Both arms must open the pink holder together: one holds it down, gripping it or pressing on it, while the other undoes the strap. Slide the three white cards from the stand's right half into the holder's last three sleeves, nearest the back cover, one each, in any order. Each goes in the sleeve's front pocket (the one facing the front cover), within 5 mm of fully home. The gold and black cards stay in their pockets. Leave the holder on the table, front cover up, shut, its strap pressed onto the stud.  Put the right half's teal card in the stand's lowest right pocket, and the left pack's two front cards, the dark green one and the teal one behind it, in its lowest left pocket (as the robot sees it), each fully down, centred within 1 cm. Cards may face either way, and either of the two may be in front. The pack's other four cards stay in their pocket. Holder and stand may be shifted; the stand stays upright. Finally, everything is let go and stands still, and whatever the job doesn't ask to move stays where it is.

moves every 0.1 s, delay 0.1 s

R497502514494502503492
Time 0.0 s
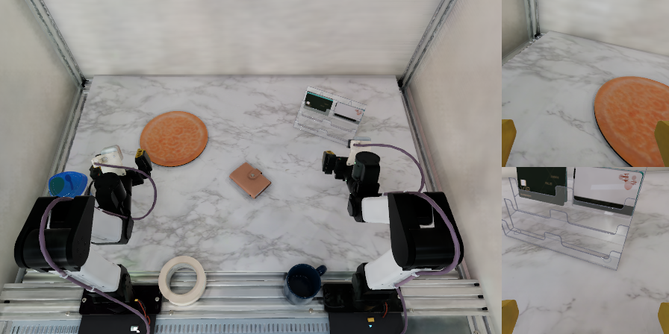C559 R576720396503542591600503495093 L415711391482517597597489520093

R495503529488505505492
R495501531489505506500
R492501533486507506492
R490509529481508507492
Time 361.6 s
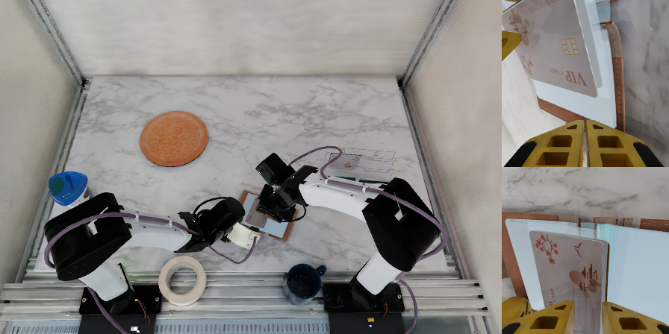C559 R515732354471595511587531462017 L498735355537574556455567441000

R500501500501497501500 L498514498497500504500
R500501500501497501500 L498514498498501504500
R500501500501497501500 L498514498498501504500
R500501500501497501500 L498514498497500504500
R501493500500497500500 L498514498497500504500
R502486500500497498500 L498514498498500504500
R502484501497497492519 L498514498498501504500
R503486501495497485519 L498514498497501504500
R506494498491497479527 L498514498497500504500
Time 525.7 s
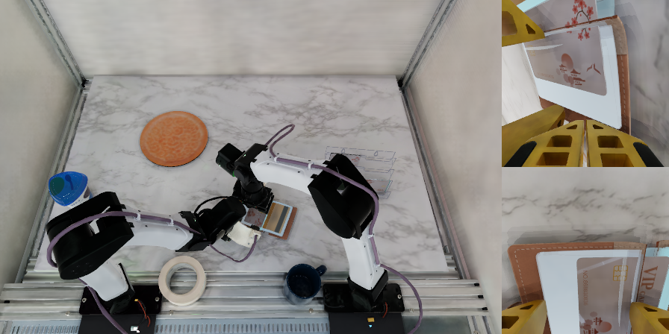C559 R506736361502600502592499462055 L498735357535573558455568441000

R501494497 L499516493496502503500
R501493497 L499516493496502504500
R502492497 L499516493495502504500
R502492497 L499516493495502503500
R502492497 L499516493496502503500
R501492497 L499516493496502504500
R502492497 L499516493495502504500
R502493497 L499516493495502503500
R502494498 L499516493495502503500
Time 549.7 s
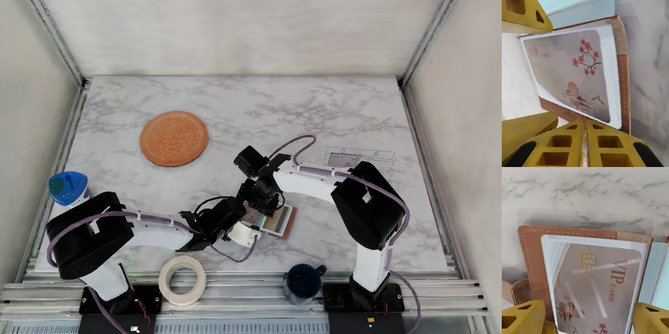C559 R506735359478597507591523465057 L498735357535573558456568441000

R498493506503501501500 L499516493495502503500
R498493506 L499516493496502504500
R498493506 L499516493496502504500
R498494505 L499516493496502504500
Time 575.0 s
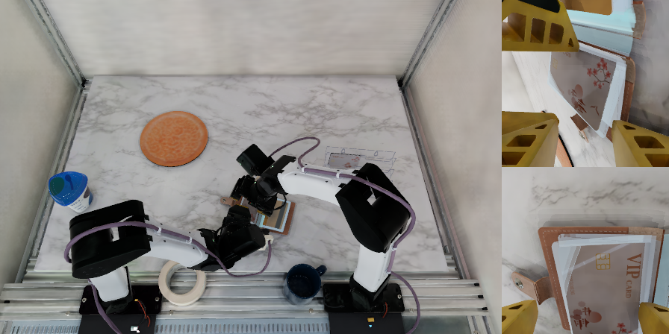C559 R503733361469594511587533464067 L499731354519559579475580446034

R501504498 L503498507
R501504498 L503498506
R501504498 L503498506
R501504498 L503498506
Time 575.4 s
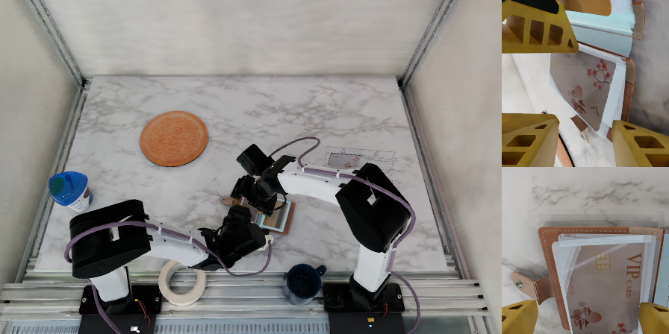C559 R503733361469594511587533464067 L499731354519559578474580446034

R501504498 L503498506
R501504497 L502498504
R501504497 L502498503
R501504497 L502498502
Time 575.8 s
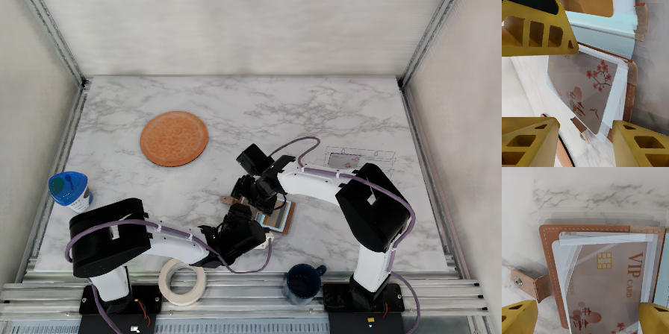C559 R503733362469594512587533464067 L499731355519560577473579445035

R501504497 L502497502
R501504497 L501497500
R501504497 L500498499
R501504497 L500497497
R501504497 L499497496501500497500
R501504497 L499497496
R501504497 L499497496
R501504497 L499498496
R501504497 L499497496
R501504497 L499497496
R501504497 L498498497
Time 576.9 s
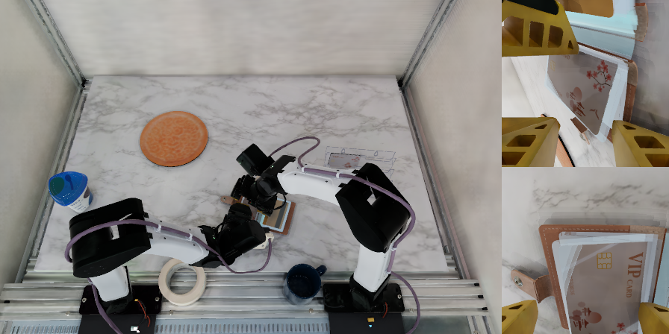C559 R503733362469594512587533464067 L499731355519560578473579445035

R501504497 L498498498
R501504497 L498498498
R501504497 L498498499
R501504497 L499498499
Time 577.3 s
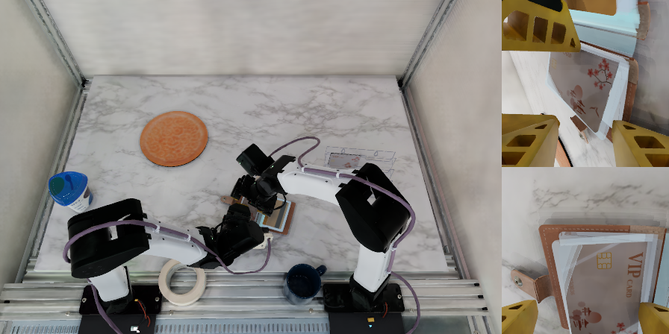C559 R503733362469594512587533464067 L499731355520559578475580445035

R501504497
R501504497
R501504497
R501501497
R501498497500499501500
R502488499
R502480501
R501478502499499501500
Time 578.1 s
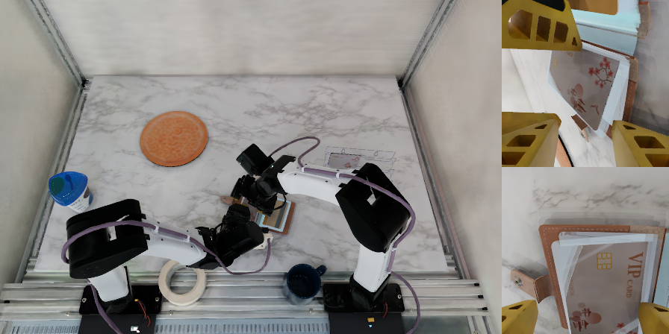C559 R503733361469594512587533464067 L499730354521559578475580446035

R500472505 L499501500
R499470506 L500503500
R501471505 L500502500
R502473505
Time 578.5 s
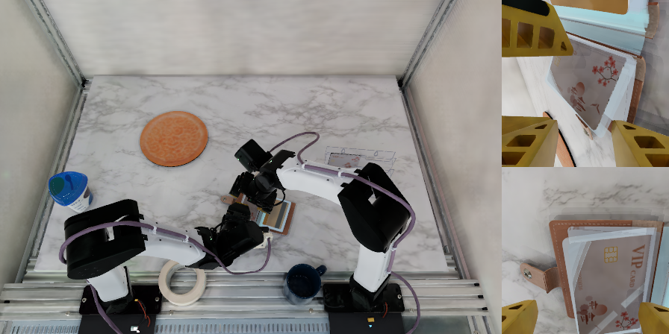C559 R503730362471595510588531463067 L499729355521558579476581446035

R502473506501499502500 L500501500
R501474506502499503500
R500477506503498503500 L502499501499500500500
R502482504502498503500 L503497501
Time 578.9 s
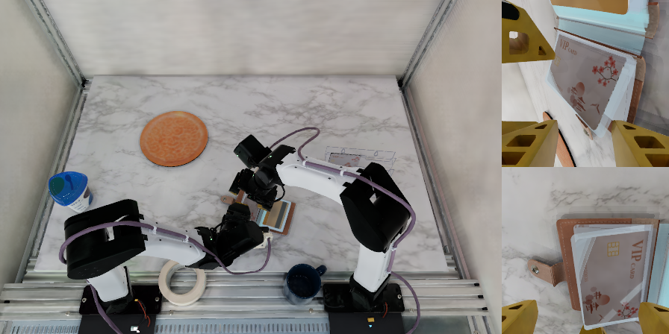C559 R503727362472595509588530463067 L499729355521558579476581446035

R501482504503498503500 L504495501500500499500
R500482505503498504500 L506493501500500498500
R500481506503498504500 L505494501
R499482506503499504500 L505496501
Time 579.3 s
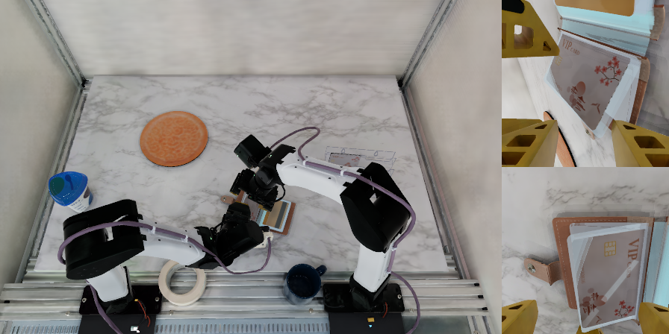C559 R503727362473596508588529463067 L499728355521558579477581447035

R498483504503499504500 L504497501
R497488501502499504500 L504498500
R498495499 L504498500
L504498501
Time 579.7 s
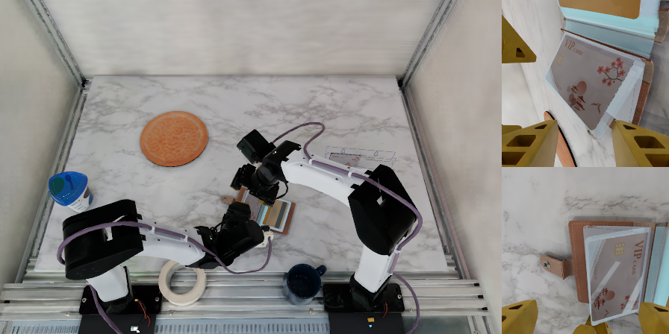C559 R503722363469595511588533465067 L500728355521557579478582447035

R500502499 L503499500
R500503500
R500503500 L499503499
R501503500 L499503499
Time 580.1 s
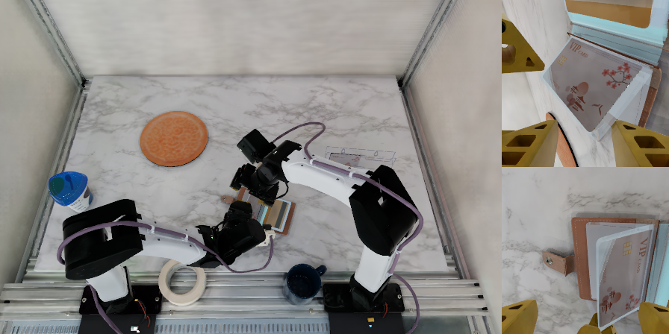C559 R503722363468594511588533465067 L501727355522557579479582447035

R501503499 L499502499
R501503499
R501503499
R501503499
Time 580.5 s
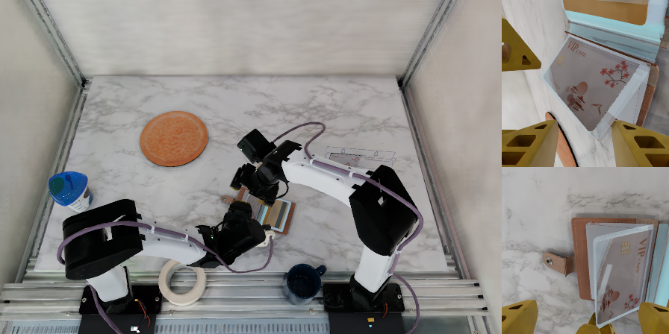C559 R503722363469594511588533465067 L500727355522557579478582447035

R501503499
R501503499
R501503499
R501503499
R501503499
R501503499
R501503499
R501503499
R501503499
R501502499
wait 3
R503487504500500499488
R506473510500500499488
R505468512501500500493
R514471519503498499493
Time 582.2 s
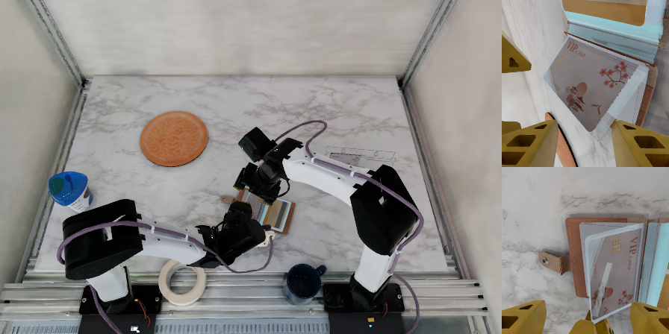C559 R505720364470595510587532463055 L501727355522558579478582447035

R526480519504496497494
R535484520505495496500
R537483521506494496493
R537481521508493496493
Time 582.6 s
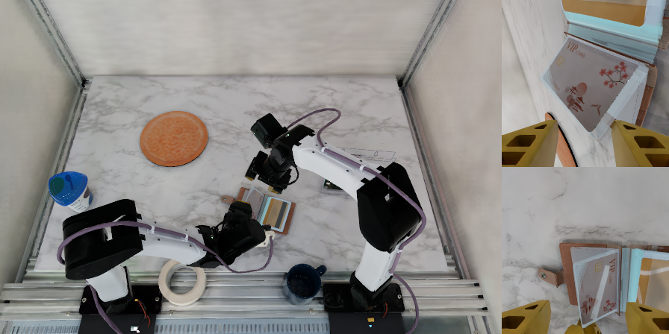C559 R513717370473596510588529462048 L501727355522558579478582446035

R539479520509493496500
R527478515509493497500
R529479513509493496494 L503498500
R533482512508493495494 L505496500500500501500
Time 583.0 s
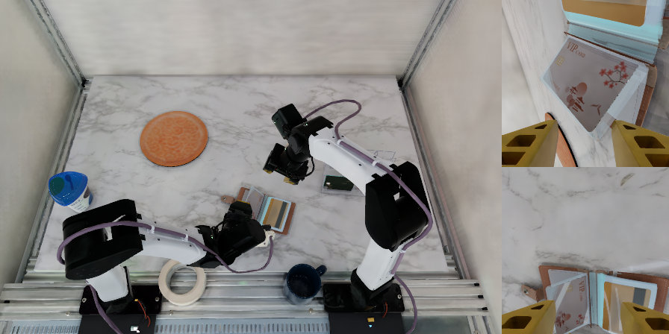C559 R524716375476596512590527465041 L501727355522558579478582446035

R541482514508493494500 L507493500
R534484512507495495500 L508493500
R534485508507493494493 L509492500
R536486505506492494493 L509492500
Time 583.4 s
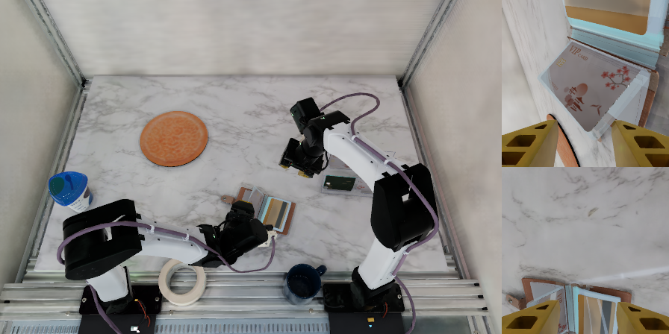C559 R535714379479597514591525468036 L502726355522558578477581446035

R544486506506492493500 L511491500
R536487504506494494500 L509493501
R535489501505493493493 L510495500
R537490498504492493493 L511498500
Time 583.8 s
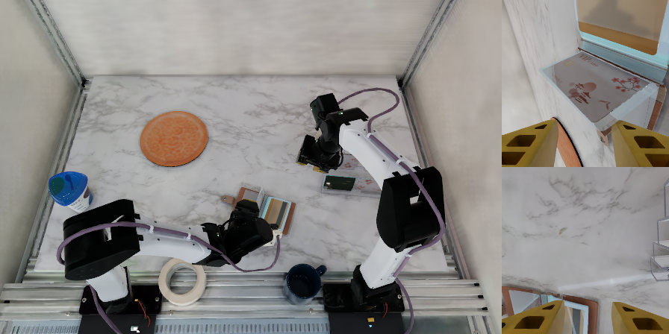C559 R546713381482597516593522471029 L505723354523558578478581446035

R544490498504492492500 L514498499
R536490499504494493500 L509501500500498503500
R535490496504493493492 L508503500501498504500
R537491494503492492492 L508504500501498504500
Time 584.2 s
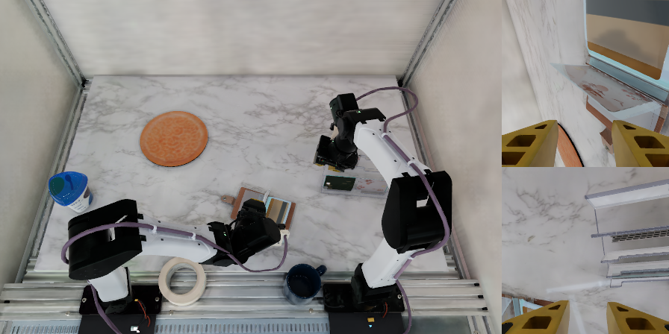C559 R557713381486598516595518474022 L510721353525558578478581446035

R545492493503492492500 L512504499501498504500
R535491495503494493500 L508503500502497503500
R534492492503493493493 L509504501502497503500
R535492489502492492493 L510506500502497503500
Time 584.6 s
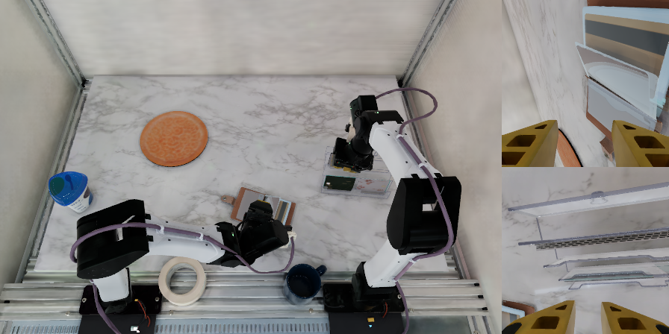C559 R569714380490598516596514477015 L514721352525559577477581445035

R543492487501492492500 L513508500502497503500
R534491490502493493500 L509506500502497503500
R532493488501492493500 L508507500503497503500
R532494484500491492500 L508508501503496503500
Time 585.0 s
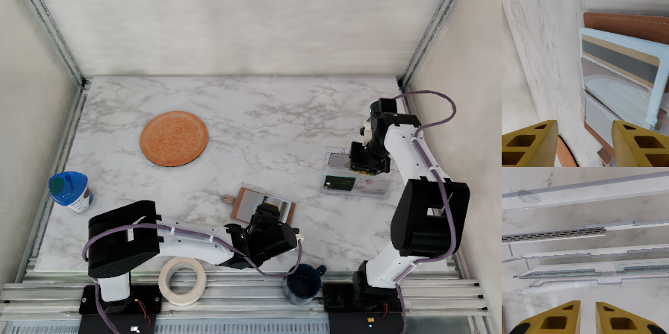C559 R580714377494599515597509479009 L518722351525559576477580445035

R535494483500492492500 L510509500503496503500
R530493486501493493500 L506508501503497503500
R523497492501493494492 L506509500503497503500
R518500497501493495492 L507511500503497503500
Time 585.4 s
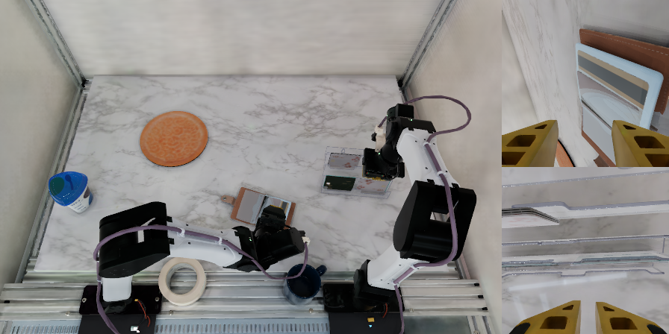C559 R589715373497599513598505483005 L522724349525559576477580445035

R517502500501495495500 L509512499503497503500
R514504505501496496500 L505510500503497503500
R510506508502496496500 L500506503503497503500
R507507509501497497500 L498504505503496503500
